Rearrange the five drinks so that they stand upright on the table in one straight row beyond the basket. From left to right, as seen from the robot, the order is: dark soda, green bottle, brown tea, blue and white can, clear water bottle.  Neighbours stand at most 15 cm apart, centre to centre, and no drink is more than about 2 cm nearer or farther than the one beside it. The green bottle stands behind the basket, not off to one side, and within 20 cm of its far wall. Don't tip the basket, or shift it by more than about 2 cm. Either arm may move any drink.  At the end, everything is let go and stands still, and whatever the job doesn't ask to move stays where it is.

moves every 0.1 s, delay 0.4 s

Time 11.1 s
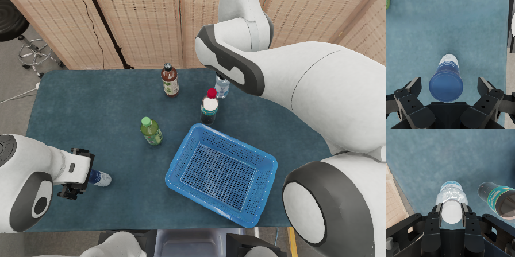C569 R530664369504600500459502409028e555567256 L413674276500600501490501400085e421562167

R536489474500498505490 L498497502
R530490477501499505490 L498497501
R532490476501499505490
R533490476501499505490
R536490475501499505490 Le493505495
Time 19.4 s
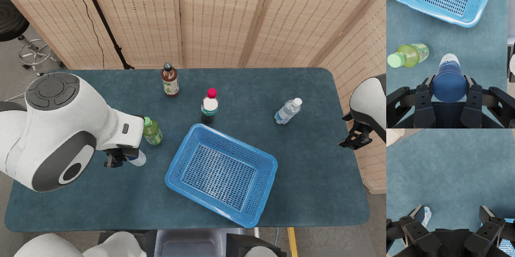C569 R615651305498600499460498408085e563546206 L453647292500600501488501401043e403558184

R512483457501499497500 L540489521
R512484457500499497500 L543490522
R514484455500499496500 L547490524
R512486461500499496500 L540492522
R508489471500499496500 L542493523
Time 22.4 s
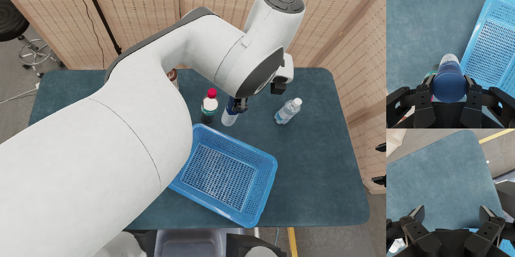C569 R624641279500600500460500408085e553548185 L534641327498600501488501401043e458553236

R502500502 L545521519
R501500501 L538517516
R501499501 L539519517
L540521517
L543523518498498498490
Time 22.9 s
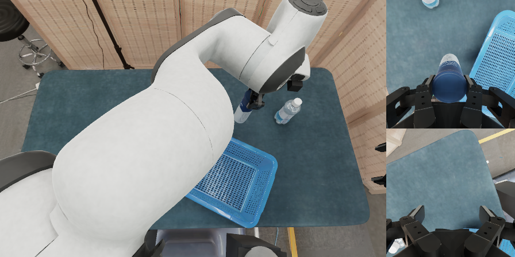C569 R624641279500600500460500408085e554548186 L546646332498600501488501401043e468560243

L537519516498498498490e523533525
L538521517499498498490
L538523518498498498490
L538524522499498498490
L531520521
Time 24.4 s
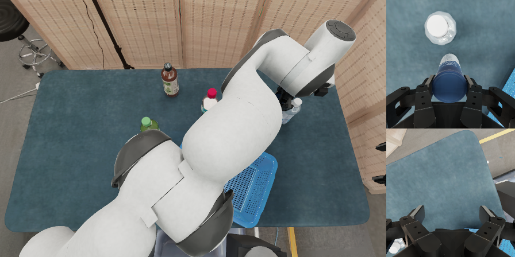C569 R624641279500600500460500408085e554548186 L577670341497600502488501401043e491590259

L504510508499498496490
L504508509499498496490
L503506508499498496490
L502503508499497497490
L502502508499497497490
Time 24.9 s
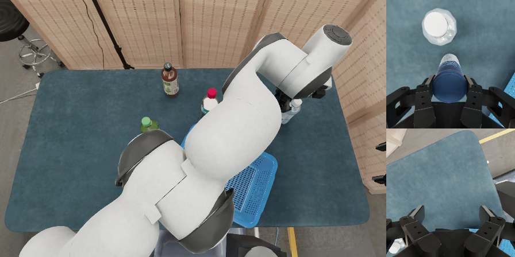C569 R624641279500600500460500408085e554548186 L577673341496600501488500401043e492592260

L502502508499498497490
L502502508499498497490
L502502507499498497490
L502501505499498497490
L502501502
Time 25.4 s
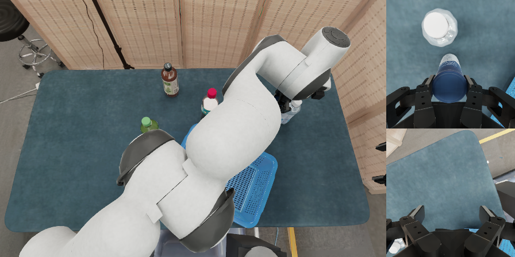C569 R624641279500600500460500408085e554548186 L577675342497600501488501401043e492593260

L503500500
L502500498
L502499498
hold
hold
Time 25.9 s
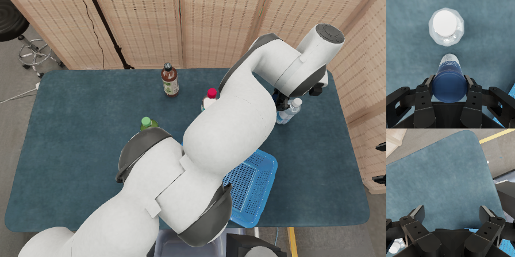C569 R624641279500600500460500408085e554548186 L577675344500600500490500400043e491593262

hold
hold
L499500499500500501514
L499500499500500501510
L499500499500500501510
L499500499500500501505
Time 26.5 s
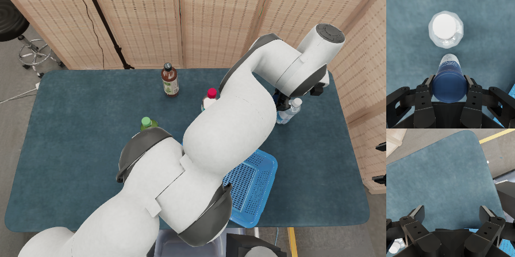C569 R624641279500600500460500408085e554548186 L578675344500600500490500400043e491594262

L498502499
L497503498
L498503499
L498503500
L498503500
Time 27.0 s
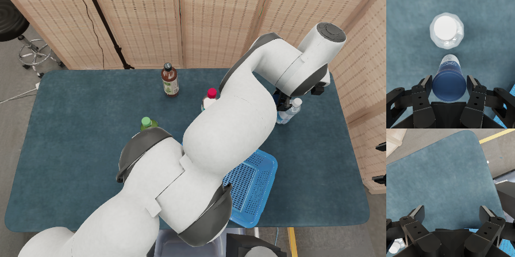C569 R624641279500600500460500408085e554548186 L578674344501600500490500400053e491594262

L499502501
hold
L499490501500500500529
L499481501500500500529
L497471502500500500528
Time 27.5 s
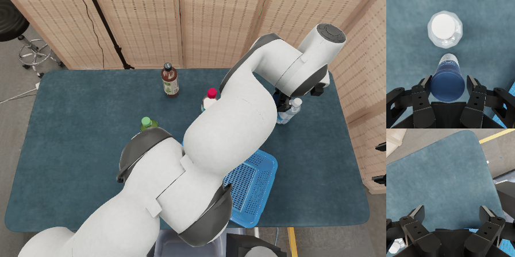C569 R624641279500600500460500408085e554548186 L578675343500600500490500400053e491594262

L494465502500500500515
L486463505
L478463508
L468467513499501499480
L460471516499502499480
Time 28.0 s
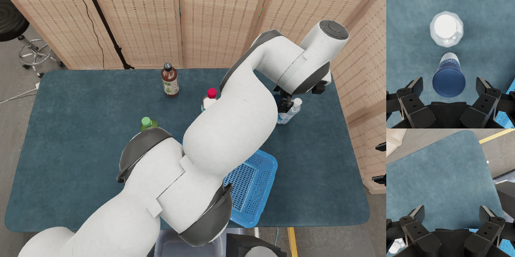C569 R624641279500600500460500408085e554548186 L578672344499600500490500400081e491594262

L456476516498502499481
L452481515498503500500
L451484514497503500500
L450486513498503499500
L460489507498503499500
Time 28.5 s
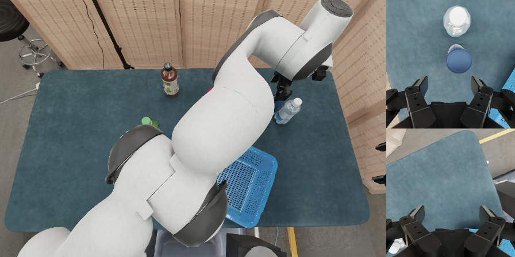C569 R624641279500600500460500408085e554548186 L571660350499600502492502400064e488589262

L460489507498504499500
L460489508498504498500
L456489511499504498500
L463491509499503498500
L461492508499503497500
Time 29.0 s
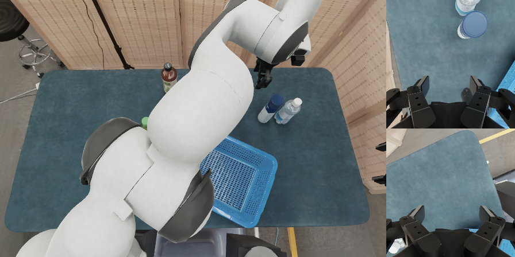C569 R624641279500600500460500408085e554548186 L555656358498600501493501400062e481583263

L459493508499504497500
L461494506499504497500
L457497506499504497500
L455499505499503497500
L452500504499503497500
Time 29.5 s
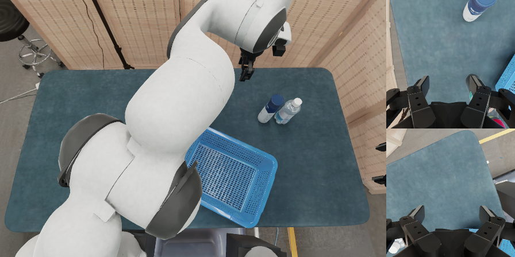C569 R624641279500600500460500408085e554548186 L542653364497600501493501400062e476579264

L461500500499503497500
L461500499499504497500
L460501499499504497500
L456502501500504497500
L463502499500504497500
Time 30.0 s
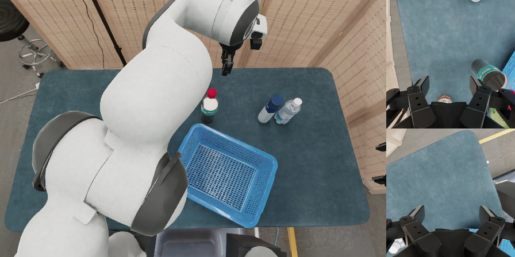C569 R624641279500600500460500408085e554548186 L526653369497600500493500400062e471575264

L461502499500504497500
L460502499499504497500
L457502500500504497500
L464501499500503497500
L463502500500503497500
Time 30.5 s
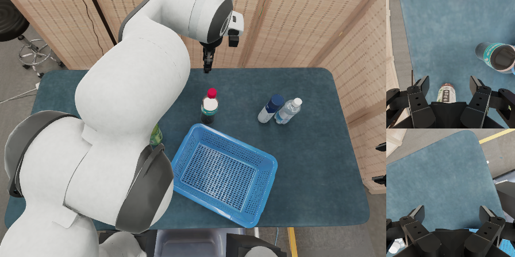C569 R624641279500600500460500408085e554548186 L511655373497600500493500400062e465571264

L462502499500504497500
L460503501500504497500
L465502499500504497500
L468502498500504497500
L474501497500504497500
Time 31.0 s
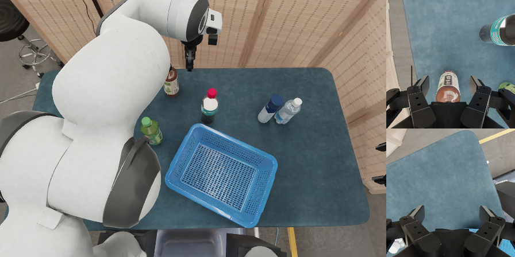C569 R624641279500600500460500408085e554548186 L496657376497600500493500400062e461570264

L478500496500504497500
L482500496501504497500
L484499496501504497500
L487499495501504497500
L489498494500504497500
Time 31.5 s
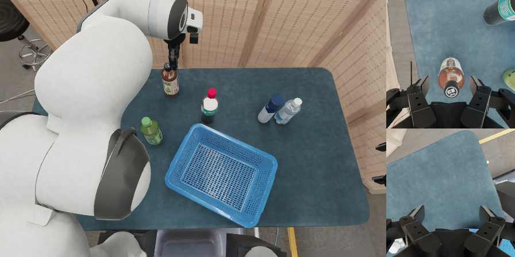C569 R624641279500600500460500408085e554548186 L483659379497600499493499400062e457569265

L490498494500504497500
L491498494500504497500
L491499494500504497500
L493499493500504497500
L495499492500504497500
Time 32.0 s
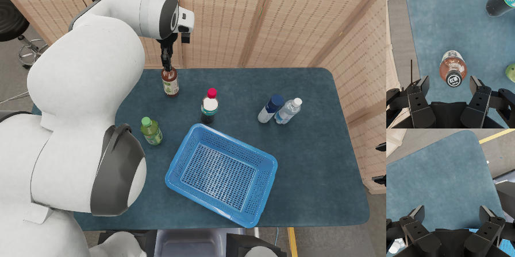C569 R624641279500600500460500408085e554548186 L477659380497600500493499400062e456569266

L497498492500504497500
L499498492501504497500
L500498492501504497500
L500498492501504497500
L500497492500504497500
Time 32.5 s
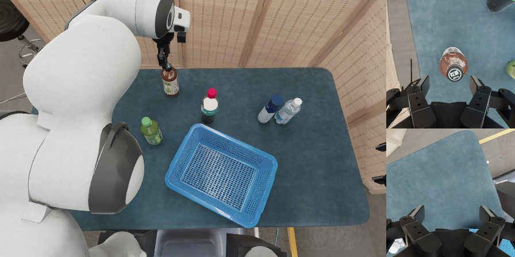C569 R624641279500600500460500408085e554548186 L475660381497600499493499400062e455569266

L499497492500503498500
L500498493
L501499496
L501501498
L501502500
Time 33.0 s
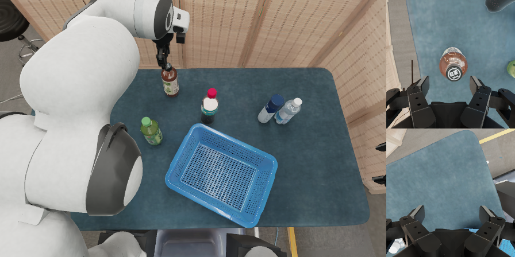C569 R624641279500600500460500408085e554548186 L475659380499600500491500400062e454568265

L500502502
L500501502
L499501503
L499501503
L499501503
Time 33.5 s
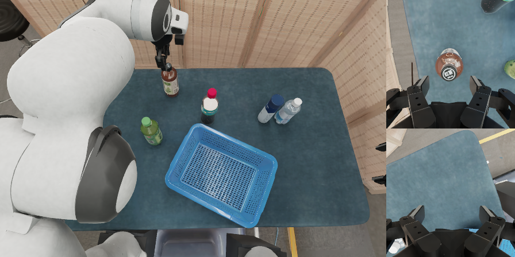C569 R624641279500600500460500408085e554548186 L475659378500600500490500401062e453566264

L500501503
L500501503
L500501503
L502508501
L505513500
L505514500
L504517499
L502517499
L500516499
L500514499
L500513499
L501512499
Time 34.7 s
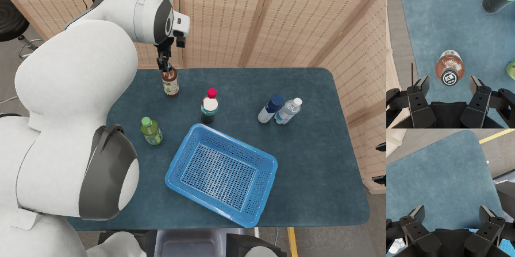C569 R624641279500600500460500408085e554548186 L476662379500600500489500401062e454567265

L501513498
L501510498
L501508498
L501505498
L502503499
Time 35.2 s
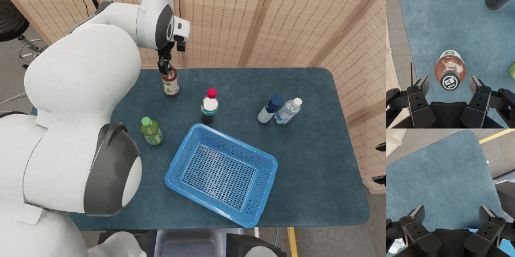C569 R624641279500600500460500408085e554548186 L475666379500600500489500401062e454568266

L502503499
L502503499
L501503499
L501502499
L501501499
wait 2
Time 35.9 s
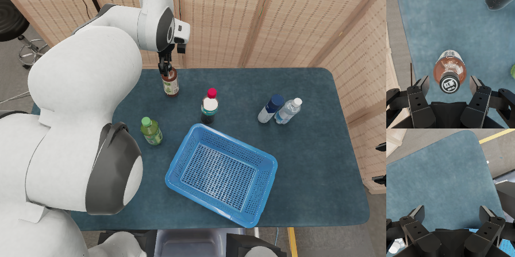C569 R624641279500600500460500408085e554548186 L475668379499600500489500401062e455569266

hold
hold
hold
L501500500500499500460
L501500500500499500460
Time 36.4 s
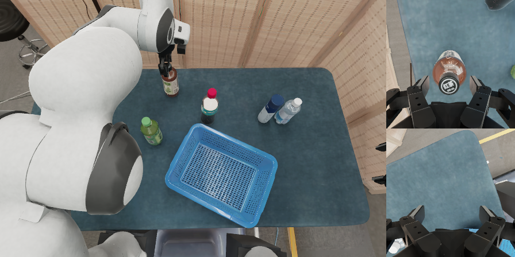C569 R624641279500600500460500408085e554548186 L476669378500600500489500401062e455569266

L500500500500500500460
L500500500500500500460
L499500500500500500471
L499500500500500500472
L499500500500500500472
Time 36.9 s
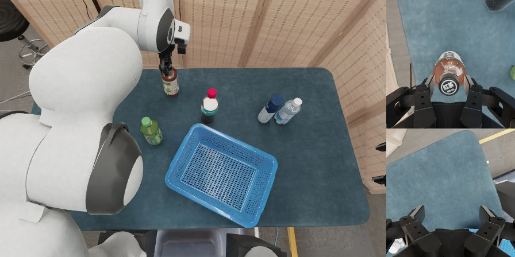C569 R624641279500600500460500408085e554548186 L476669378500600500490500401037e455569266

L499500500500500500472
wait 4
L499490500
L500479500
L503472499
L506465498
L515461495
L522460493
L532465490
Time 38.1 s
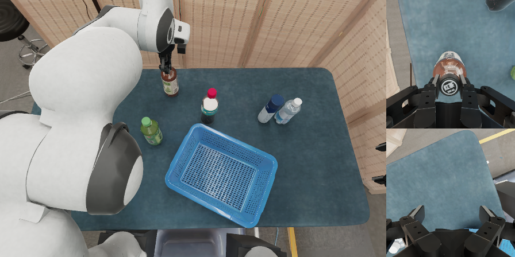C569 R624641279500600500460500408085e554548186 L476668378500600500490500400028e455569266

L540470488
L544475486
L532480490
L532482490
L532483490
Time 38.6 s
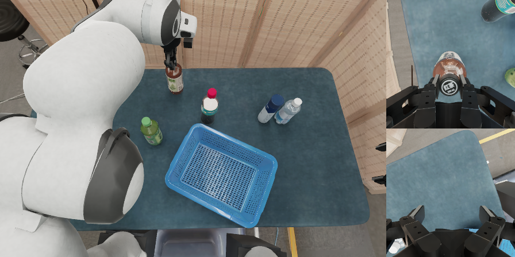C569 R624641279500600500460500408085e554548186 L483661377501600500490500401028e456567264

L537484489
L532484491
L535485491
L537486491
L540488491
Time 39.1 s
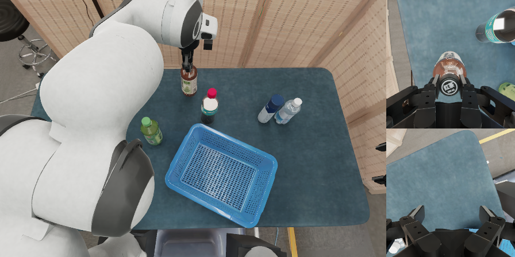C569 R624641279500600500460500408085e554548186 L498659373502600500490500401028e460567262

L533489494501500503490
L534490494501500503490
L535491494501500503490
L539491492501500503490
L532490495501500503490
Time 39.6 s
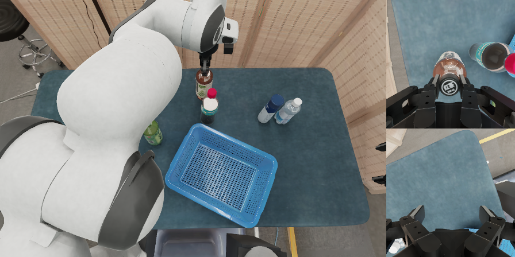C569 R624641279500600500460500408085e554548186 L513657367503600499490499400028e464567260

L533490492501501504490
L533490489501501504490
L536489486502500503490
L529489489502500503490
L530490486502500503490
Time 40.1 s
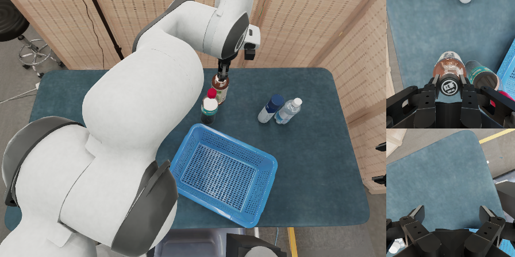C569 R624641279500600500460500408085e554548186 L527657362503600499490499400028e468569259

L530491485502500503490
L533492482502500503490
L527492486502501503490
L529495486502501503490
L528498487502500503490
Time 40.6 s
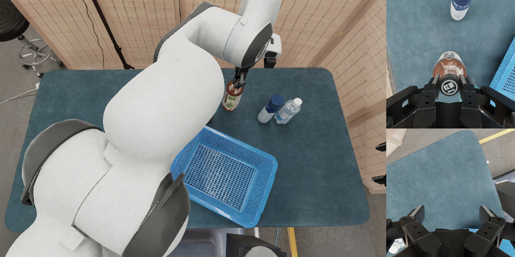C569 R624641279500600500460500408085e554548186 L540658354502600498490499400028e473570257

L524498491502500503490
L520502493503500503490
L516505497503500502490
L511502502503500502490
L507504505503500502490
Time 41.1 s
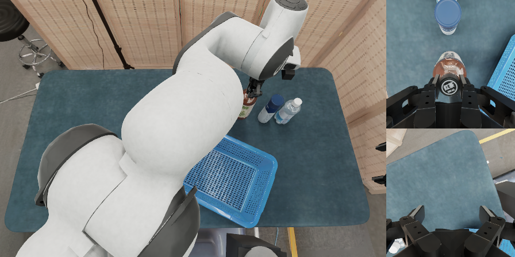C569 R624641279500600500460500408085e554548186 L552659345502600498490498401028e476571255

L503504507503500501490
L503504508503500501490
L502503507503500501490
L502502506503500501490
L501501505503501501490
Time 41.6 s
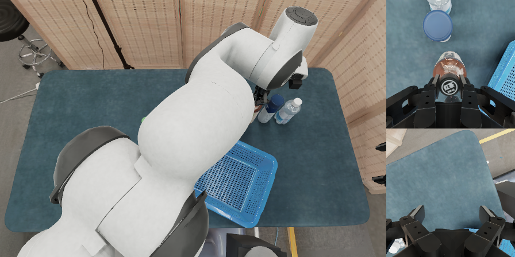C569 R624641279500600500460500408085e554548186 L557664342501600497490497401028e479573255

L501500504
L501501504
L500499503
L500499503
L500499503
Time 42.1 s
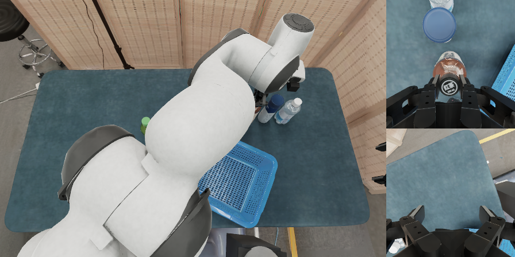C569 R624641279500600500460500408085e554548186 L557669342501600498490498400028e480575256

L499499503
L499499503
L499499503
L499499503
L499499503
L498499504
L498499504
L498499504
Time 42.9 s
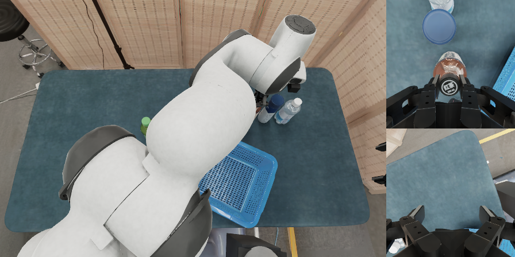C569 R624641279500600500460500408085e554548186 L558669342500600499489499401028e480575256

L498499503
L499499502
hold
L502499498
L502499498
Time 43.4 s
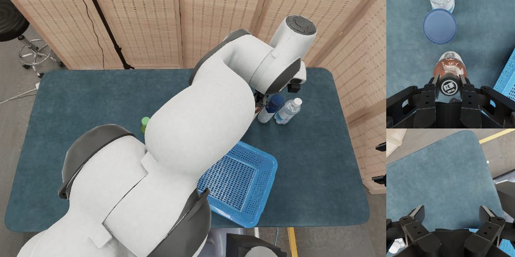C569 R624641279500600500460500408085e554548186 L557669343500600500489500401028e480575256

L502499498499500500514
L501499498499500500508
L501499498499500500508
L501499498
L501500498
